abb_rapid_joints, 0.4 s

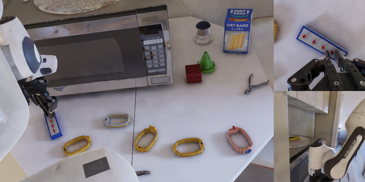R joints 38 35 -5 -116 5 150 56, 497 322 37, -1 -1 -100, 40 92 -1, 18. Camera -101 -184 691, 71 23 -66, 17 -97 -15
MoveAbsJ [38.4,35.1,-5.3,-115.7,4.5,149.6,56.0], vmax, fine, tool0;
g_MoveTo 17.9;

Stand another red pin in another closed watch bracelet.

MoveAbsJ [38.3,35.4,-5.2,-115.9,4.7,150.8,55.9], vmax, fine, tool0;
g_MoveTo 18.0;
